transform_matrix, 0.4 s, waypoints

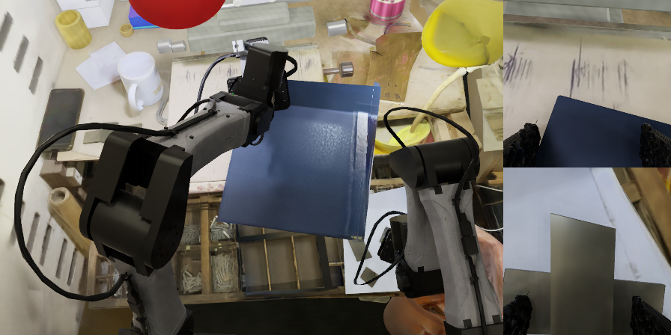R 300 -215 -207, 60 -13 -79, -32 -94 -9, 64. L 484 107 127, 80 7 -60, 13 -99 7, 61. Camera -111 24 816, 51 11 -86, 7 -99 -8
right matrix: 0.730 -0.322 0.603 0.300 -0.305 -0.943 -0.134 -0.215 0.612 -0.086 -0.786 -0.207; gripper: 0.064
left matrix: 0.588 0.134 0.798 0.484 0.137 -0.988 0.066 0.107 0.797 0.070 -0.600 0.127; gripper: 0.061

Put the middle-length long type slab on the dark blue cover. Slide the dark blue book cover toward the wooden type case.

right matrix: 0.730 -0.322 0.603 0.300 -0.306 -0.943 -0.134 -0.216 0.611 -0.087 -0.787 -0.206; gripper: 0.063
left matrix: 0.617 0.096 0.781 0.477 0.161 -0.987 -0.006 0.077 0.770 0.129 -0.625 0.125; gripper: 0.060
